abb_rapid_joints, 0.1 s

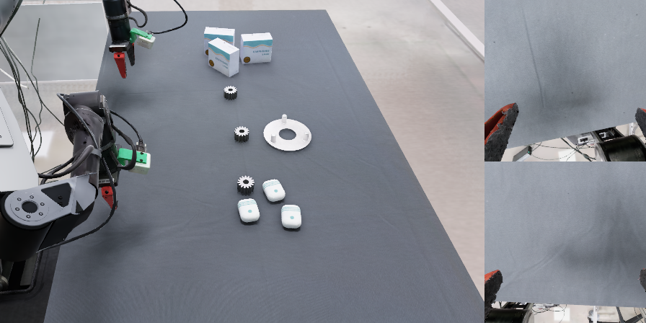R joints 11 115 -22 -36 -89 96, 200 -262 103, 6 6 -100, -3 -100 -6, 99. L joints -15 127 -24 32 87 -93, 209 190 117, 5 -18 -98, -18 -97 17, 91. Camera 369 -921 820, 12 70 -71, 99 -14 4
T_ROB_R: MoveAbsJ [11.4,115.3,-22.1,-35.6,-88.7,95.6], vmax, fine, tool0;
T_ROB_R: g_MoveTo 99.3;
T_ROB_L: MoveAbsJ [-15.4,127.4,-23.9,32.4,86.7,-93.1], vmax, fine, tool0;
T_ROB_L: g_MoveTo 90.8;

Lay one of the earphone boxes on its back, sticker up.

T_ROB_L: MoveAbsJ [-23.4,126.1,-32.4,26.6,86.3,-74.8], vmax, fine, tool0;
T_ROB_L: g_MoveTo 78.7;
